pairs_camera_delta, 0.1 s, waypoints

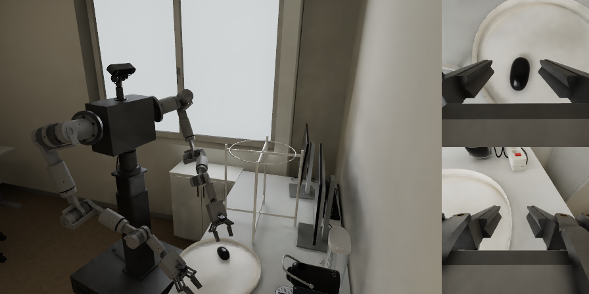R -113 638 1283, 68 72 -10, -44 31 -84, 45. L 21 497 1566, 29 94 -15, -84 17 -51, 73. Base. Camera 1103, 0 -94 -34

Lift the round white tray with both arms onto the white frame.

R: position x=+0 y=+0 z=+0 rotation rx=+0.0 ry=-0.5 rz=+0.1 grip=+1 | L: position x=+30 y=-20 z=+25 rotation rx=-2.8 ry=-9.4 rz=-6.5 grip=-7 | base forward=+0 left=+0 turn_left=+0.0
